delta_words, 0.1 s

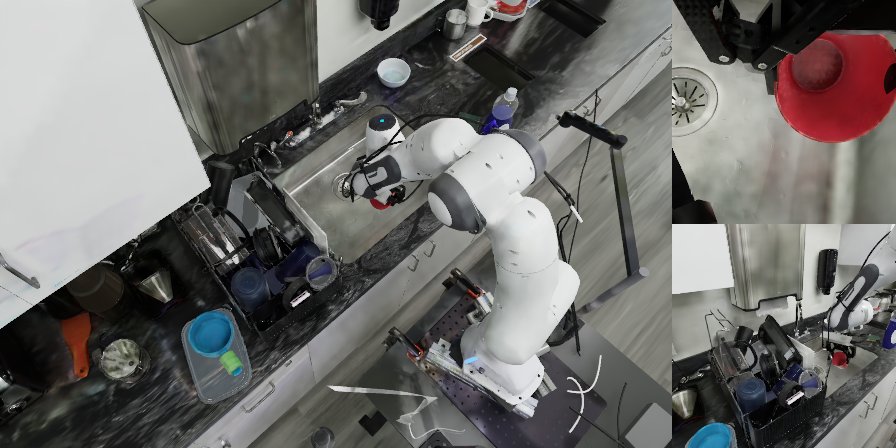R 145 1304 777, 9 99 -4, 78 -10 -62, 75. Camera 1354, 0 89 46, 100 0 0

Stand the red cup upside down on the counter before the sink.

R right 47 up 28 near 27 tipaway 13 cw 3 tipright 10 close 41
